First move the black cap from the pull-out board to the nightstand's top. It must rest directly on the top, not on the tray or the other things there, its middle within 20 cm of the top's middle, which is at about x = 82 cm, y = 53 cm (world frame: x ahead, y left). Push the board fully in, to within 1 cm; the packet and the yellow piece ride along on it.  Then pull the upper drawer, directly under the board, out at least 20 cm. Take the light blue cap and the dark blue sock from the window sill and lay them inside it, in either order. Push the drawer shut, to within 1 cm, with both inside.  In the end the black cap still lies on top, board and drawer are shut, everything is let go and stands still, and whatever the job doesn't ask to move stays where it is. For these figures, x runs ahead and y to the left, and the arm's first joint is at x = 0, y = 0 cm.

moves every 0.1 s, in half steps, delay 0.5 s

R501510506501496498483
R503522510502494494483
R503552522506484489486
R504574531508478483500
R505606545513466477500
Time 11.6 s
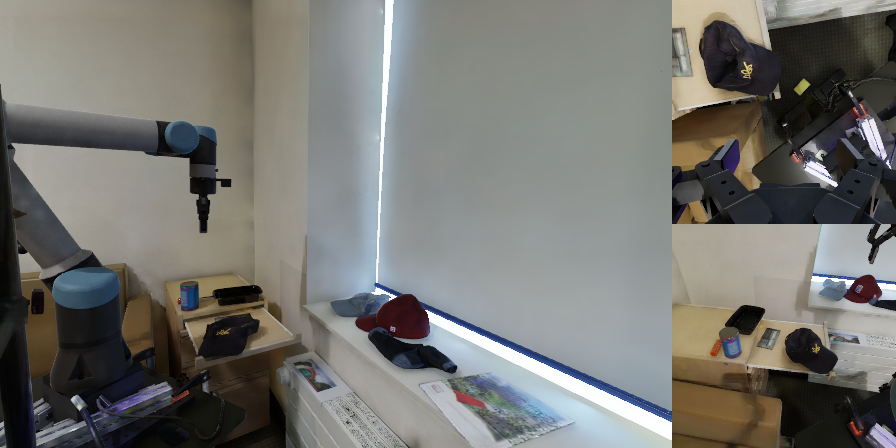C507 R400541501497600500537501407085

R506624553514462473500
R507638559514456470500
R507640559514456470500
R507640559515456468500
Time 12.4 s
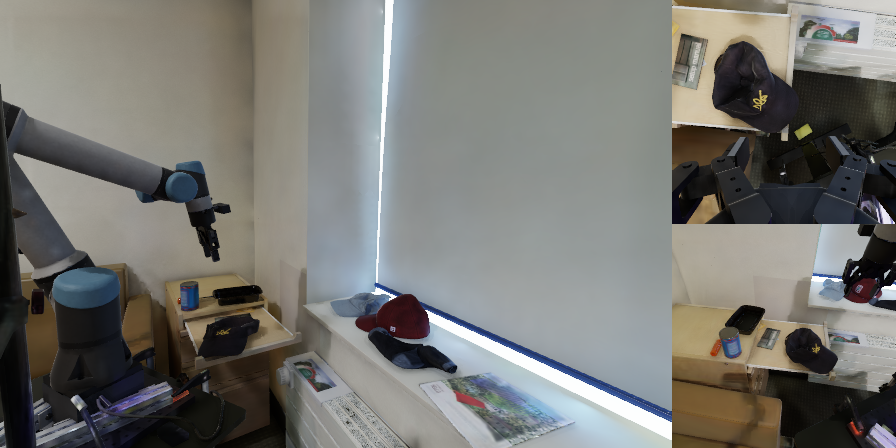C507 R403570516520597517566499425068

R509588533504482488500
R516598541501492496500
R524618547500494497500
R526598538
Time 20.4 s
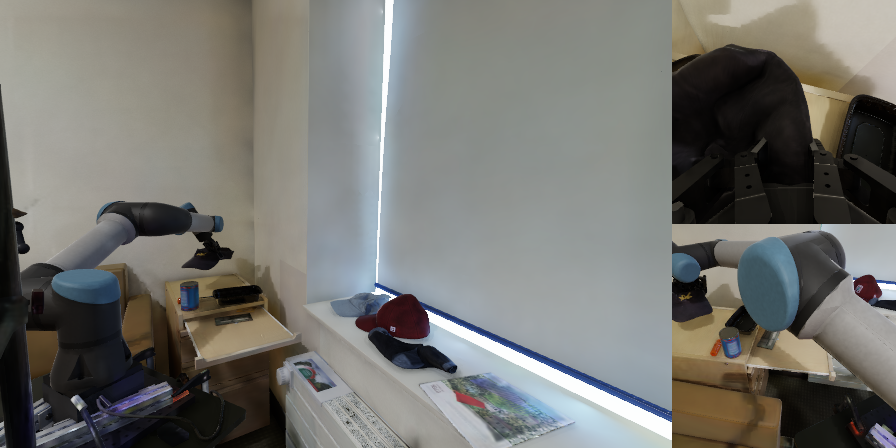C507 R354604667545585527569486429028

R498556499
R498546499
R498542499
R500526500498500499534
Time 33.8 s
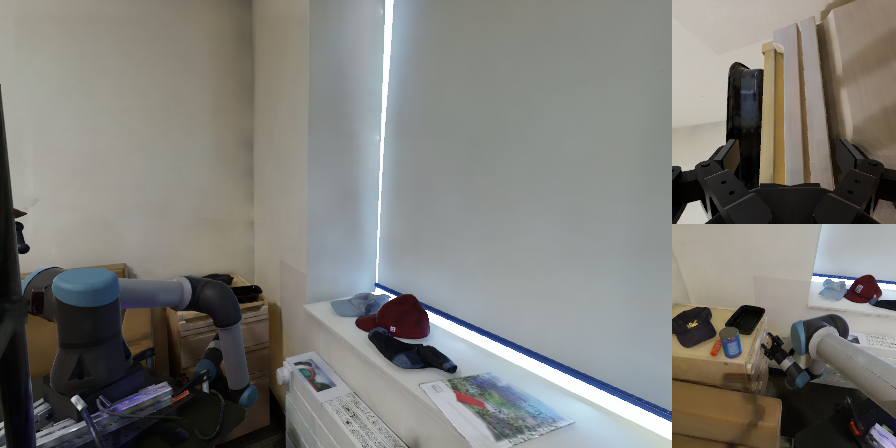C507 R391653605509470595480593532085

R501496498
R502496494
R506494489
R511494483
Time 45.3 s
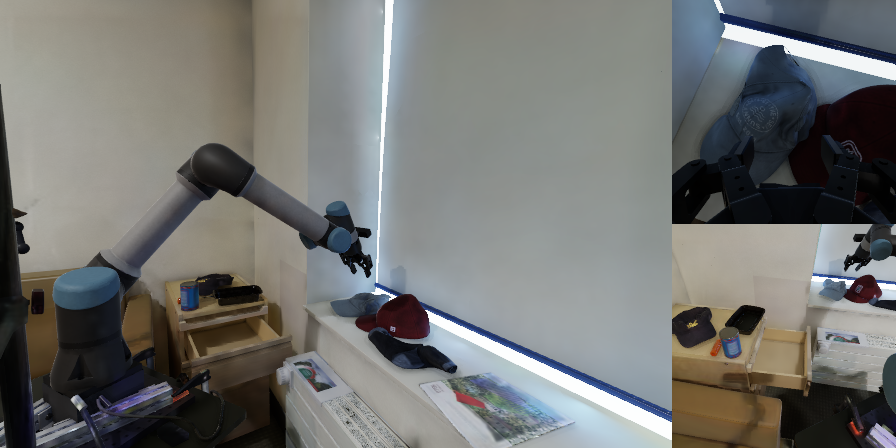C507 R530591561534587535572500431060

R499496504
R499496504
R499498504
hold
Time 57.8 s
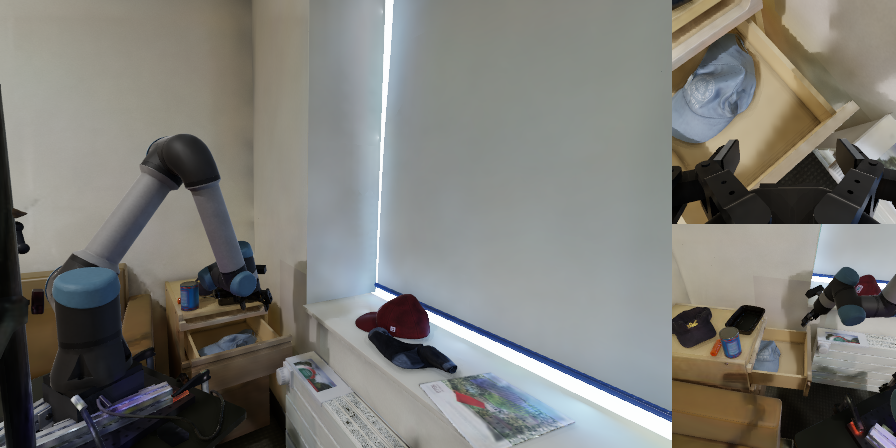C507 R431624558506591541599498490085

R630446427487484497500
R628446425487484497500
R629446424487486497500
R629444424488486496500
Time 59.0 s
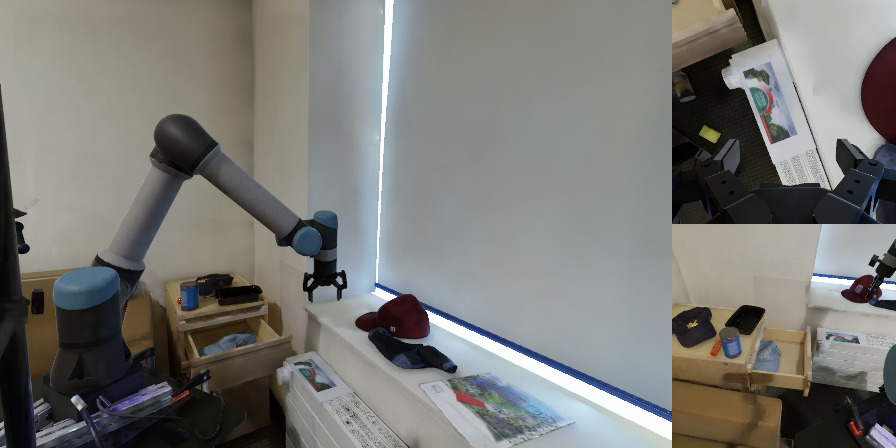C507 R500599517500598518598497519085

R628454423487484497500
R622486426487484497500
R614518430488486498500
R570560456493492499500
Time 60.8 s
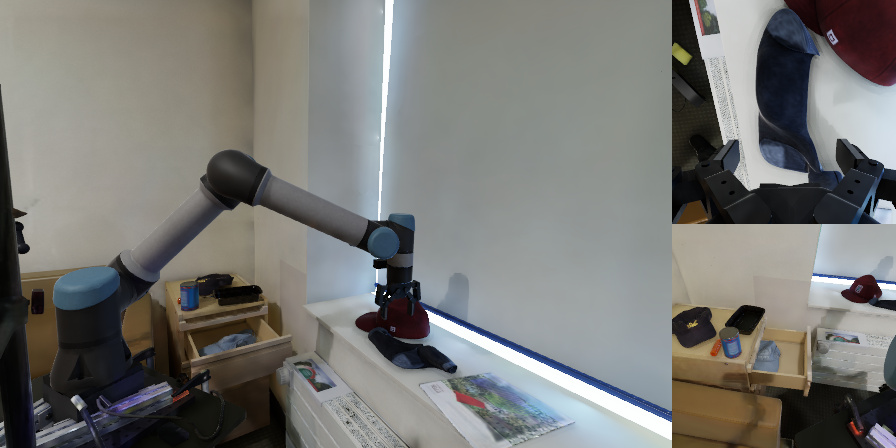C507 R549601486500600500592500539085

R496568505
R498566503
R498554503
R498544503
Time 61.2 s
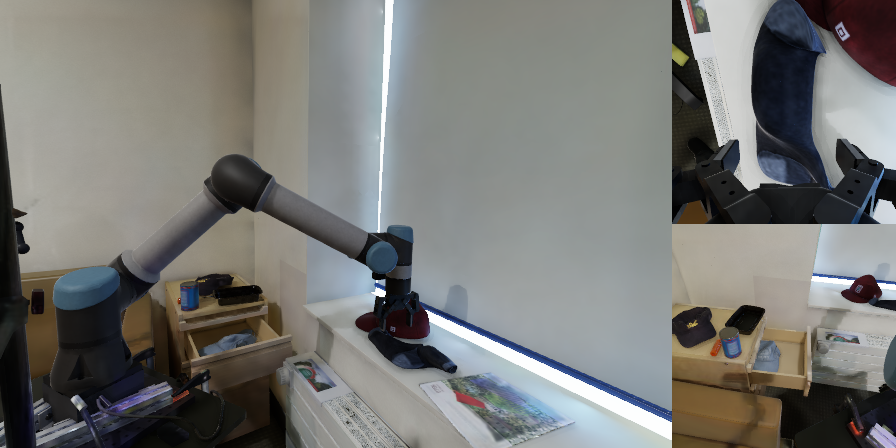C507 R549614487500600500593500538085

R498524503499500502460
R498510503499500502460
R499502502500500500460
R500502503500500500460
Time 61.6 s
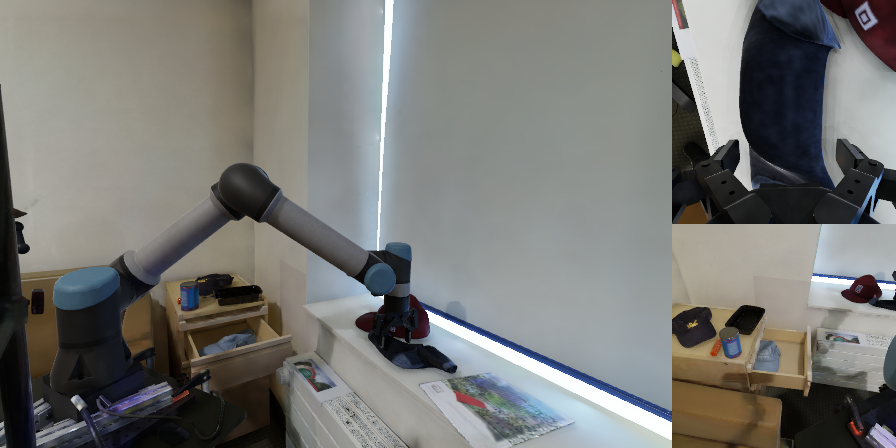C507 R548625487500600500593500537085

R499500504500500500460
R498500503500500500460
R499500502500498500460
R502498501500500500460
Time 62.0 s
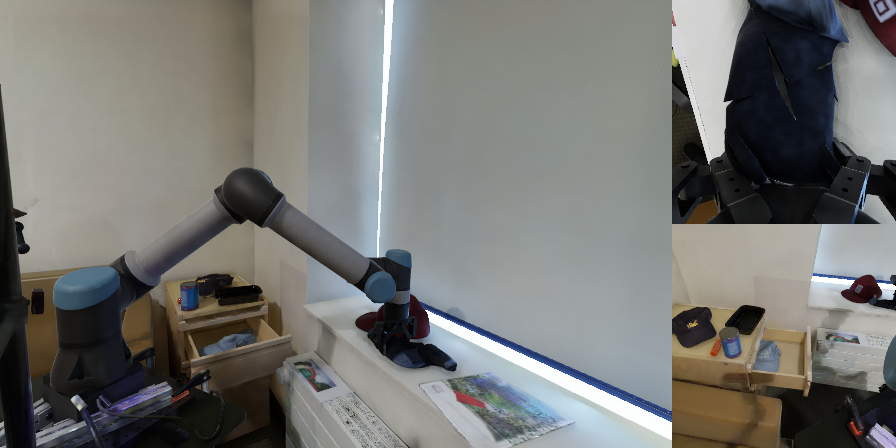C507 R548628487500600500593500537062

R502496501500500500460
R500498500501500498460
hold
hold
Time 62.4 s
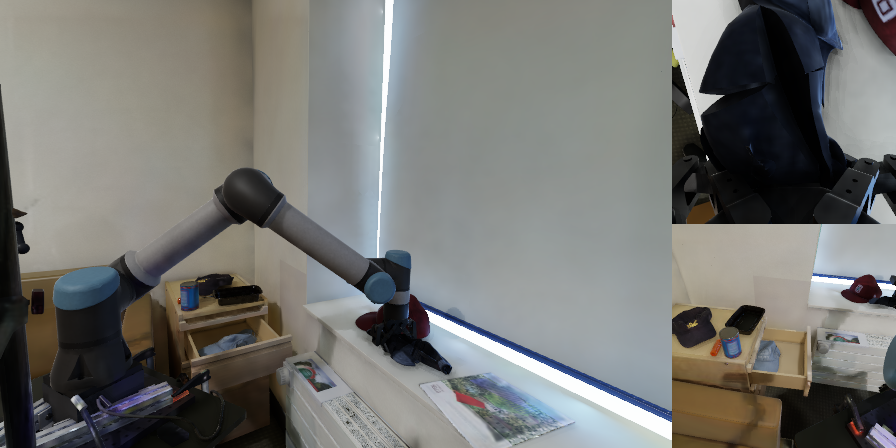C507 R548629487500600500593500537043

hold
hold
R501486498
R500474497
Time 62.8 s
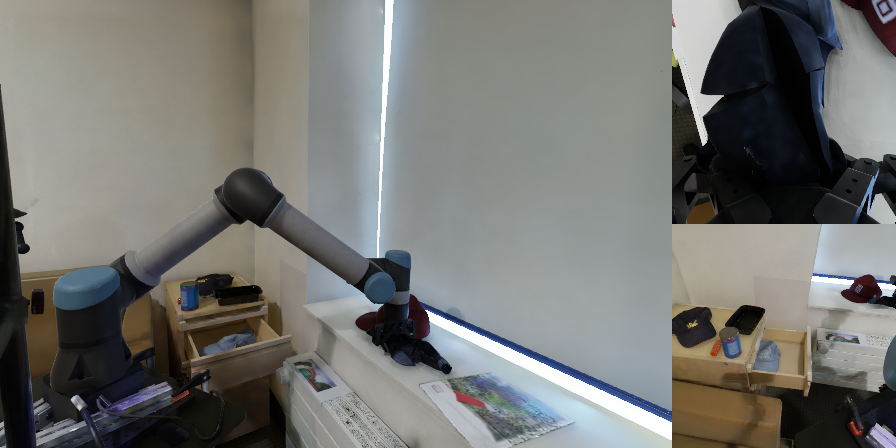C507 R548629487500600500593500537043

R497438490
R496412486
R494394485
R494396485
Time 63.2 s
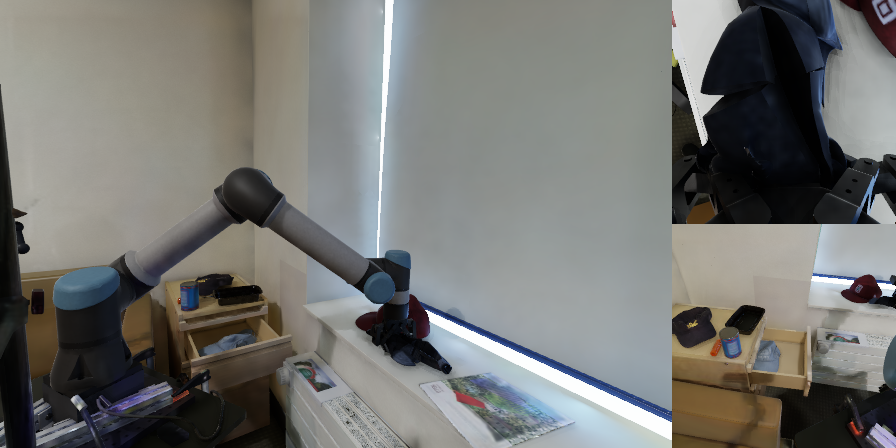C507 R548628487500600500593500537043

R497420488
R500444490
R501476496
R502488497
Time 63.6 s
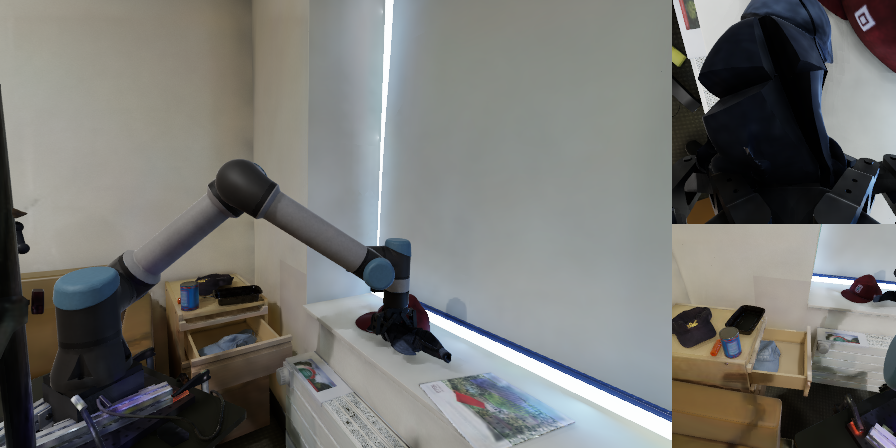C507 R547615485500600500593500537042

R503496500
R501496498
R501496498
R501496498
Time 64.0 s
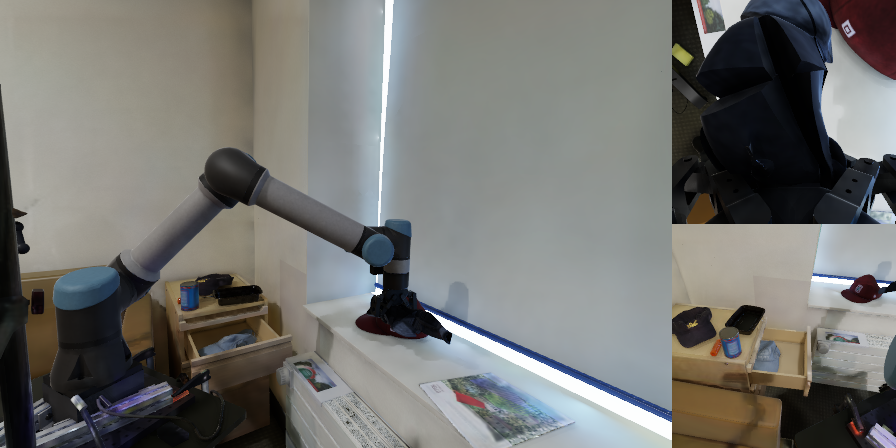C507 R546604484500600500593500537042

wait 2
R490498503
R478498505
R446498513
R423498520
R387496530
R367496535
R347498542
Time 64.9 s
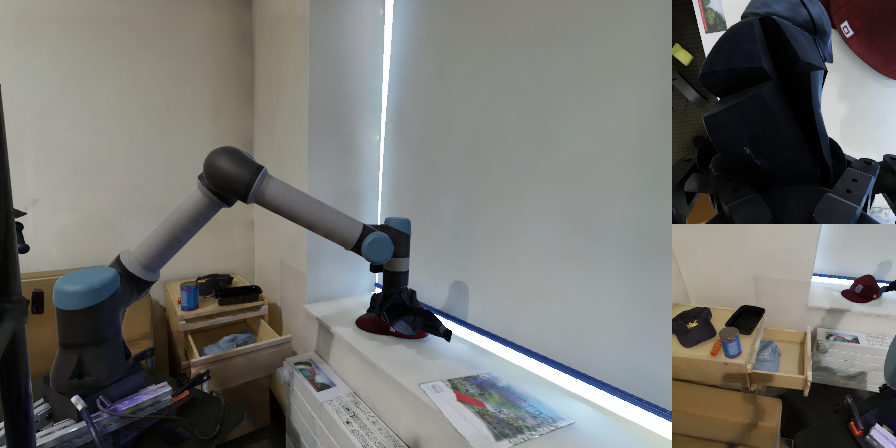C507 R545603484500600500593500537042

R347498545
R347502555
R349506561
R353514575496522502490
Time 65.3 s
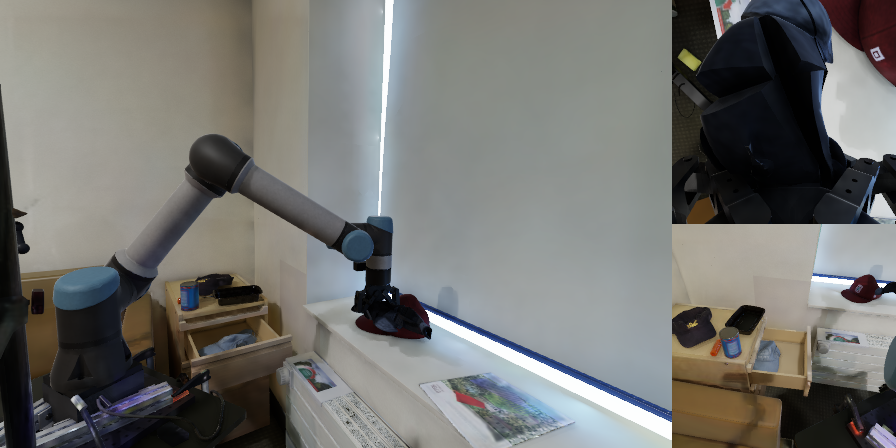C507 R527603488500600500593500537042

R357516581493544502490
R367522591492560504490
R369524595492560504490
R375528603491560505490
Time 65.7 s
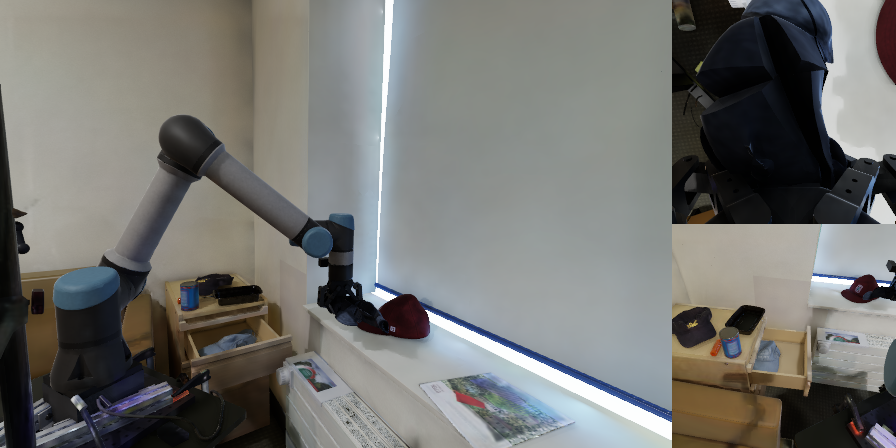C507 R500602497500600500593500537042

R375528603491560505490
R378532605491560505490
R378534605492560504490
R378534605492560504490
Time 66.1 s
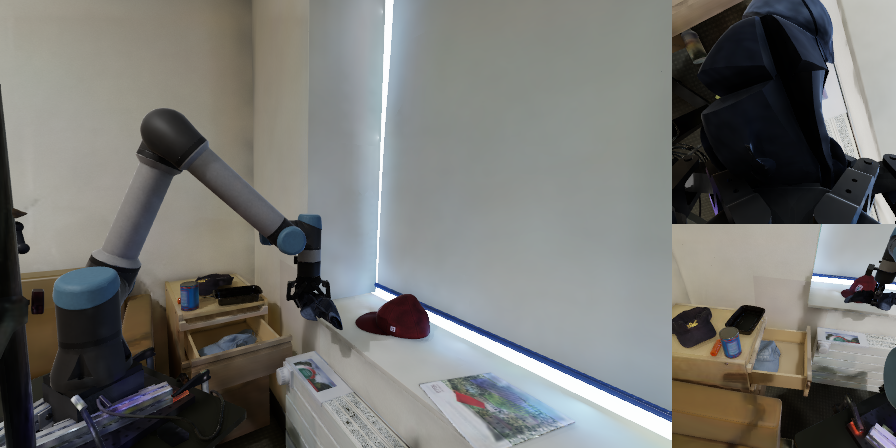C507 R475606513498600497600502507042

R378534605492560504490
R378534605491560505490
R377536607491560505490
R378534605491558505490
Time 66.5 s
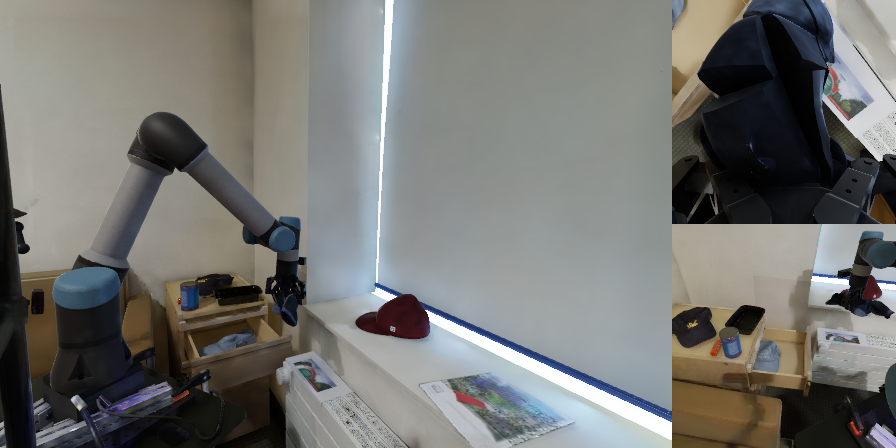C507 R453610532493600493595504468042

R377534607491558505490
R384546602491562505490
R389558595491566505490
R416584571492546504490
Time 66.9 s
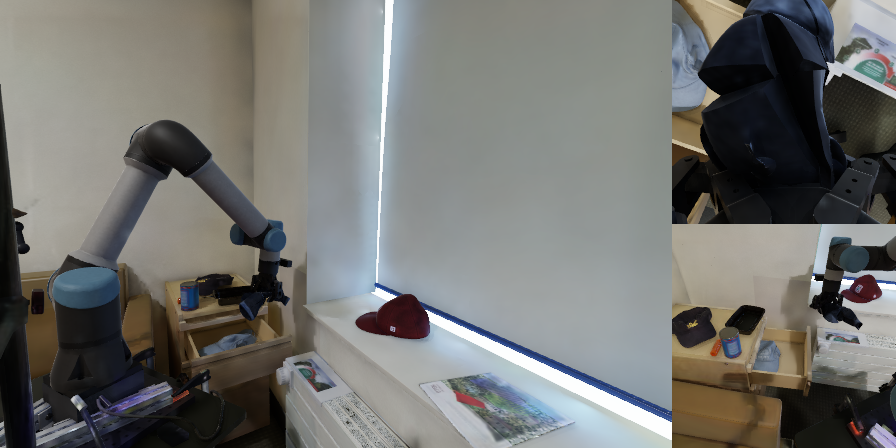C507 R432615552488599492576504435042

R436598554496526502490
R468618528497506500490
R480624515
R495630503
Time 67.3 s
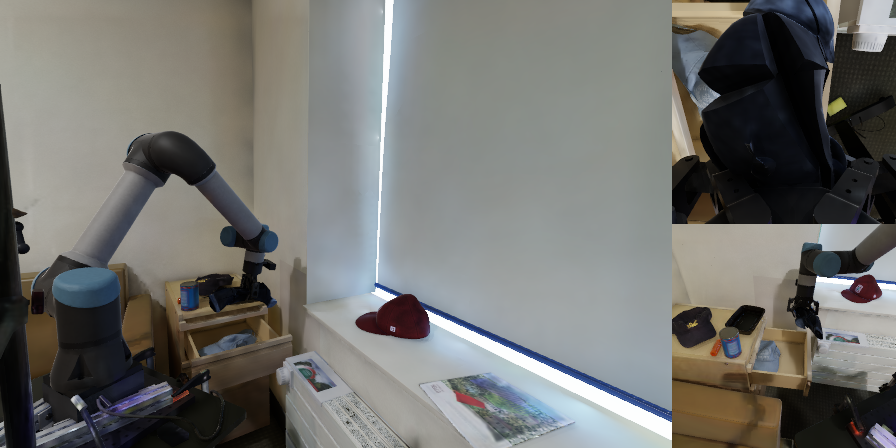C507 R411622571482598493545502411042

R499628502
R510612503
R521598506
R531584509
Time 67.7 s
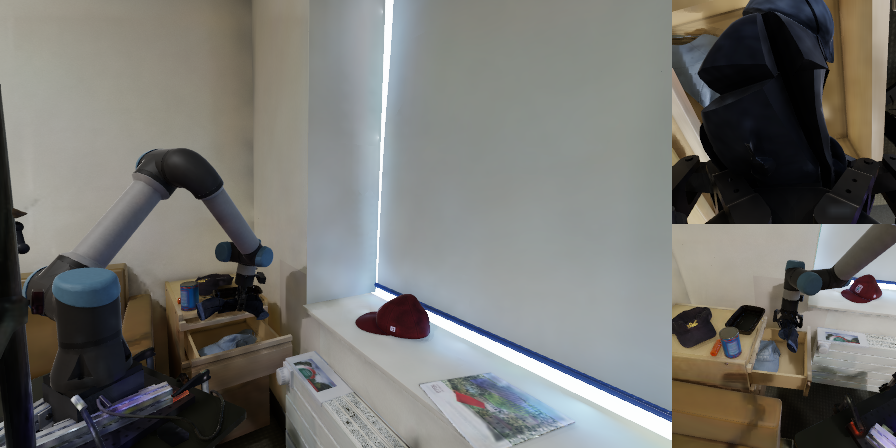C507 R403641578481598493534500406041

R534582509
R526570500502500491490
R517560491505500484490
R506552482509500476490
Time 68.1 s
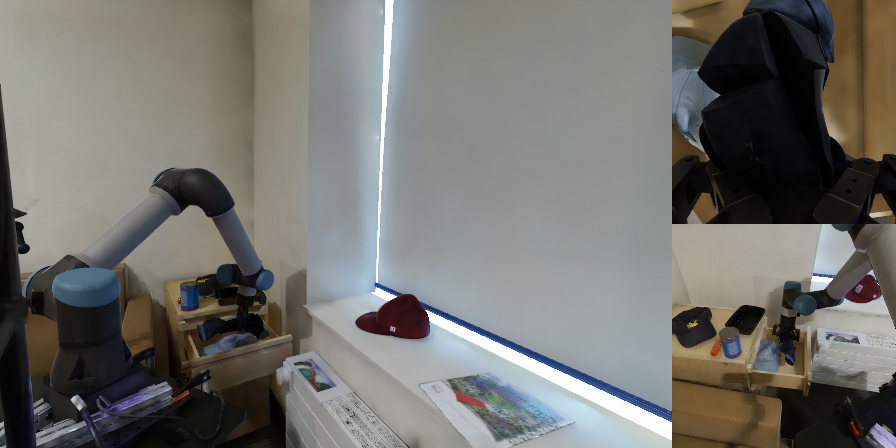C507 R405660579481598493535500406041

R502554478509500476490
R496548479505500481490
R496540482504500485490
R496526486501500493540
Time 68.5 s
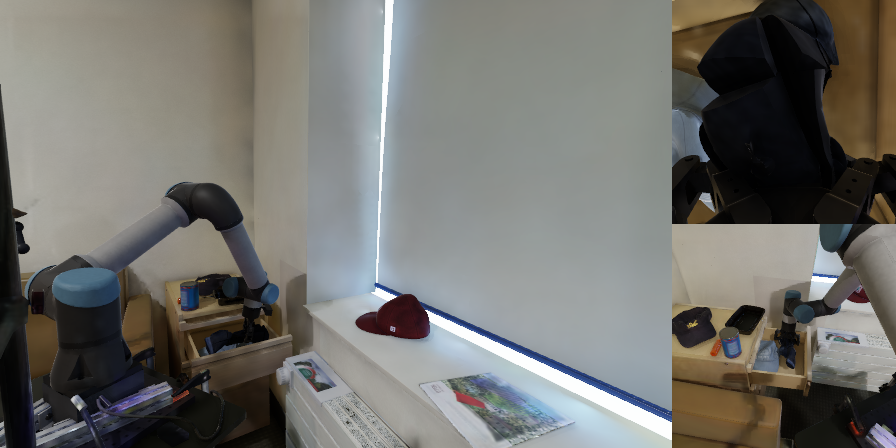C507 R410672580486599495535500406041

R496516489500500497540
R493510492497500500540
R494508495497500500534
R495508493497500500522
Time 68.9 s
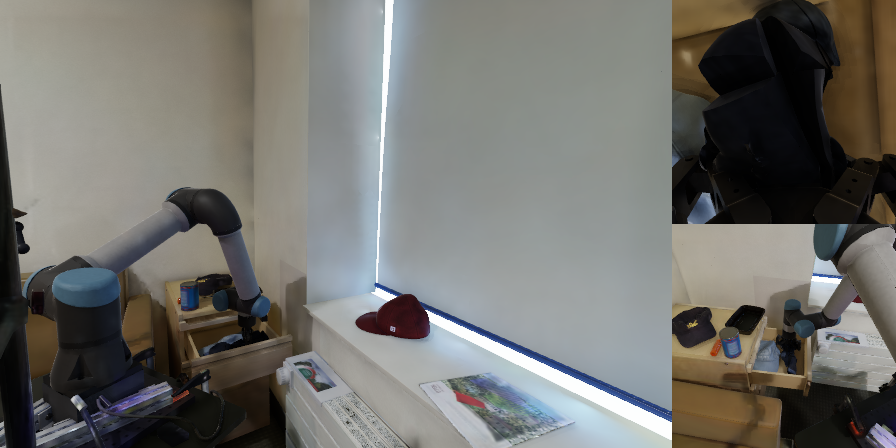C507 R412679578499600500534501406041

R495508493499500502509
R495506496
R497504498
hold
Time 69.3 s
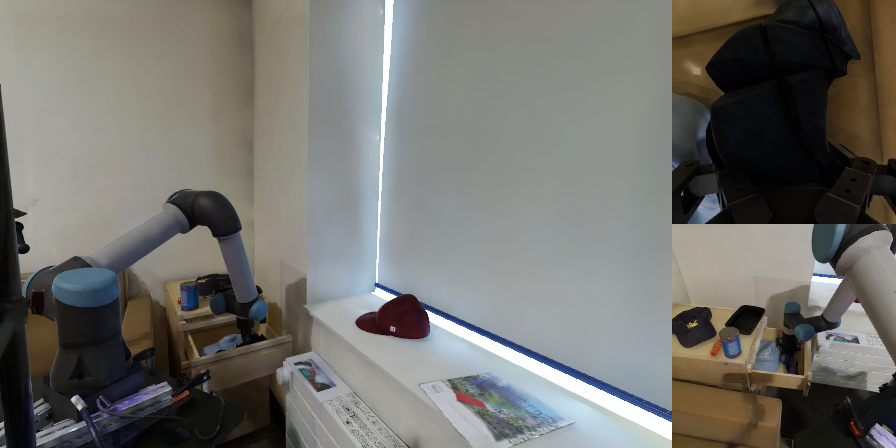C507 R411680578500600500534500406076

hold
hold
hold
hold
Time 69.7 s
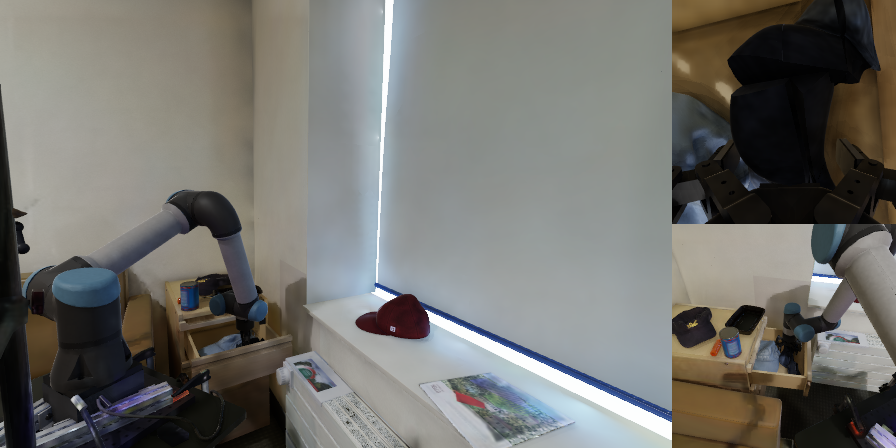C507 R411681577500600500534500406085

hold
hold
hold
hold
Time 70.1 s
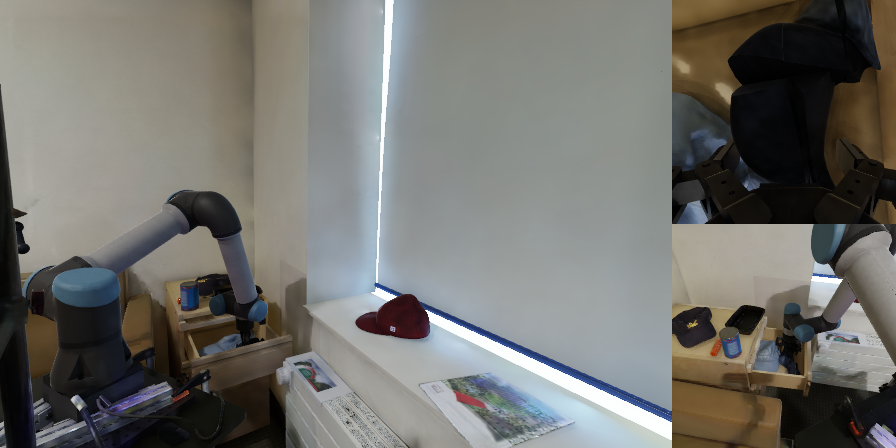C507 R411681577500600500534500406085

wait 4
R500488500
R500476500
R502442501
R503416502
R502378504
R502358504
R510346487503498500460
R516352470507496501460
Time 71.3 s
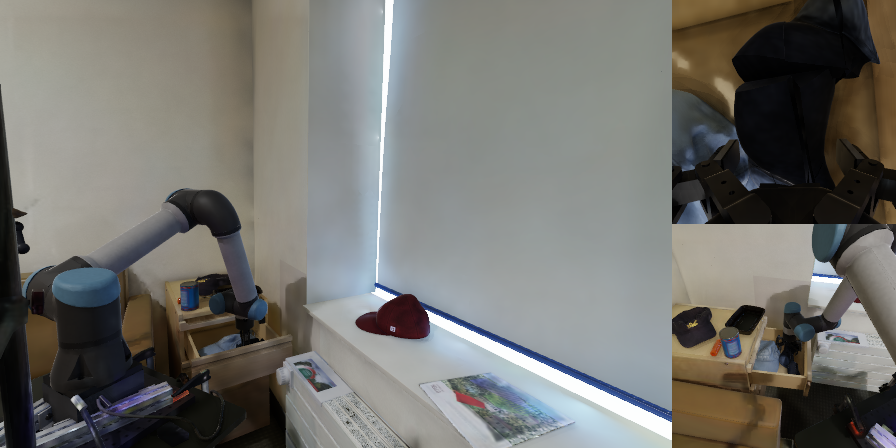C507 R410678576499600499534500406085

R534394425523486506460
R546432394538478510460
R555472370546472513460
R556486371546472513461
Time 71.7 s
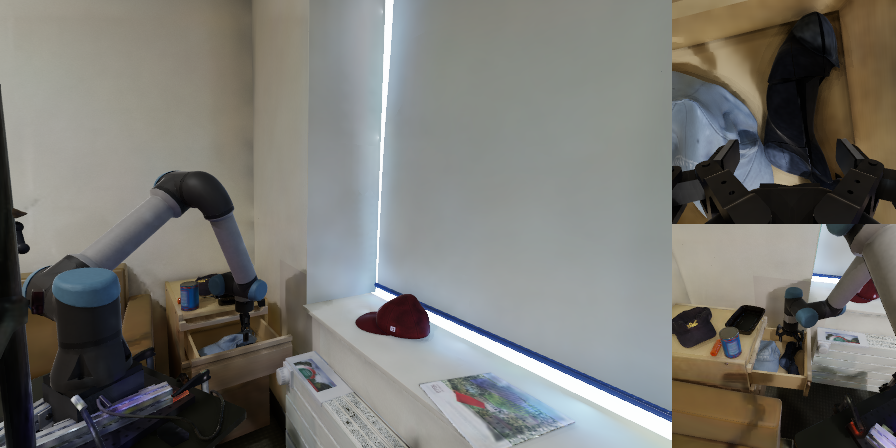C507 R411655576499600500535500406082

R551516397543484511475
R545536421540496511491
R529540457528502510500
R521530471519502508500
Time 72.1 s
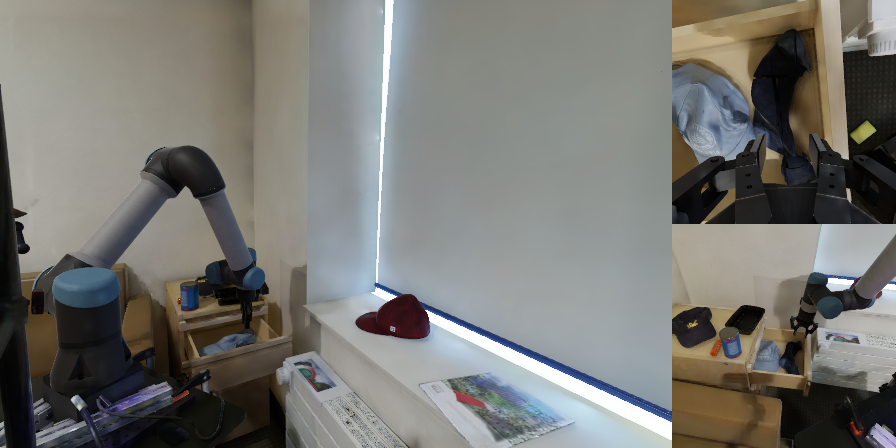C507 R417641559493598518545519413025

R510512490509500502500
R505504497
hold
hold
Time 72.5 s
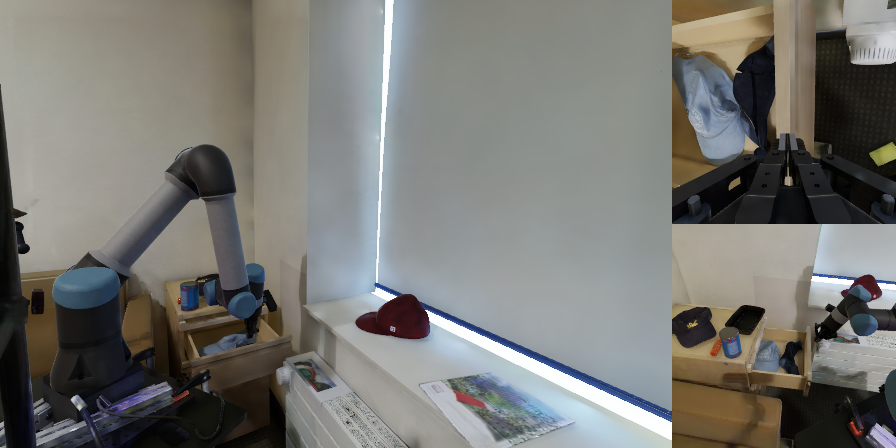C507 R425646542483590541548543424001

hold
hold
hold
hold
